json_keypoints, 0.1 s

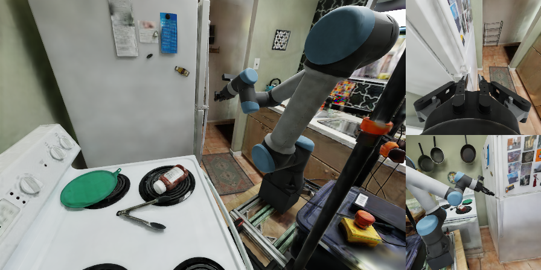R 487 46 288, 81 -12 -58, -22 -97 -11, 27. Camera -249 696 539, 71 -53 -46, -57 -82 5
{"arm": {"points": [390.0, 60.6, 357.2, 492.2, 69.0, 290.6, 482.0, 23.5, 285.6]}}

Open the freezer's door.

{"arm": {"points": [393.4, 62.3, 339.7, 501.9, 73.7, 284.6, 494.9, 27.4, 281.1]}}
